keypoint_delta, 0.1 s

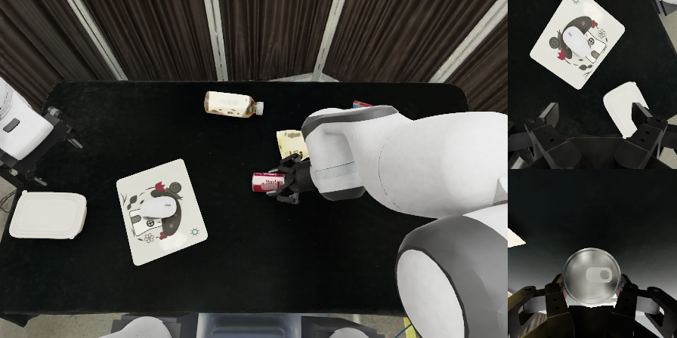R 54 798 277, -69 72 9, -11 2 -99, 51. L -376 538 229, -2 100 -3, -52 -3 -85, 85. Camera 845, 0 93 37, 100 0 0

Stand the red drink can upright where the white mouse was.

R507431484537532457548532537 L500500500
